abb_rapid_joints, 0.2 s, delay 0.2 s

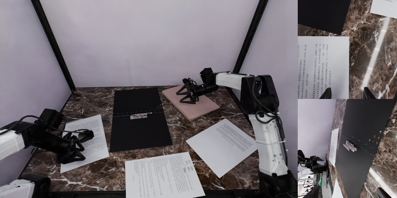R joints 13 135 111 -45 -66 8, 472 -160 119, -2 92 -38, 26 -36 -90, 77. L joints -12 49 32 -52 25 51, 157 295 83, 19 -46 -87, -92 -39 1, 42. Camera -185 2 657, 77 1 -64, 0 -100 -2
T_ROB_R: MoveAbsJ [12.8,135.4,110.9,-44.6,-65.7,7.9], vmax, fine, tool0;
T_ROB_R: g_MoveTo 77.5;
T_ROB_L: MoveAbsJ [-11.6,49.3,31.8,-52.3,24.8,51.1], vmax, fine, tool0;
T_ROB_L: g_MoveTo 41.7;

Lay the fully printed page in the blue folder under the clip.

T_ROB_R: MoveAbsJ [12.9,135.6,111.0,-44.9,-65.4,8.1], vmax, fine, tool0;
T_ROB_R: g_MoveTo 78.4;
T_ROB_L: MoveAbsJ [-11.7,48.8,31.7,-54.4,24.3,52.3], vmax, fine, tool0;
T_ROB_L: g_MoveTo 40.6;
